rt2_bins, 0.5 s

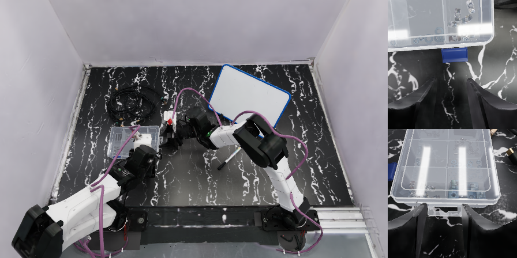R 308 165 43, -2 97 -25, 100 2 -1, 42. L 197 221 36, 68 0 -74, -4 -100 -4, 38. Camera -182 29 957, 51 0 -86, 0 -100 -1

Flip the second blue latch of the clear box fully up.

0 128 128 128 128 128 128 168 128 128 127 129 120 127 144
